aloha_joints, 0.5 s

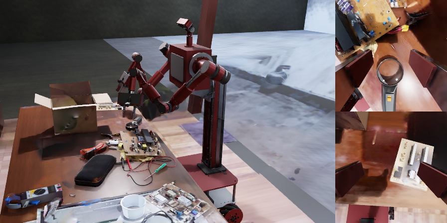R joints 136 -93 -90 -124 -4 136 -3, 473 -284 152, 55 0 -84, 1 -100 0, 92. L joints -119 -122 142 -85 25 134 -95, 510 122 102, 25 34 -91, 81 -59 0, 58. Torso joints 565. Base. Head 0 47. Camera 977 2047 851, -34 -88 -34, -93 36 0
[-2.081, -2.135, 2.482, -1.491, 0.433, 2.347, -1.666, 0.63, 2.367, -1.626, -1.565, -2.157, -0.075, 2.374, -0.055, 1.00, 0.565, 0.000, 0.000, 0.000, 0.000, 0.821]

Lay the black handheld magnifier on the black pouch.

[-1.921, -2.282, 2.640, -1.362, 0.496, 2.326, -1.826, 0.62, 2.367, -1.626, -1.565, -2.157, -0.075, 2.374, -0.055, 1.00, 0.565, 0.000, 0.000, -0.001, 0.000, 0.819]
